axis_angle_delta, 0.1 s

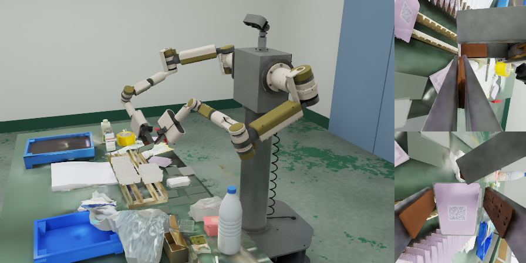R 548 -113 147, -25 75 -61, -2 63 78, 62. L 511 -103 157, 47 -45 -76, 24 -76 60, 0. Camera 941 1678 880, -32 -88 -34, -94 34 0

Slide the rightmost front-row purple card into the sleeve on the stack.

right position: -0.3 0.1 0.1; rotation: 0.00 0.52 0.85 0.5; gripper: 5.1
left position: 0.4 0.2 0.0; rotation: 0.44 -0.69 0.58 0.6
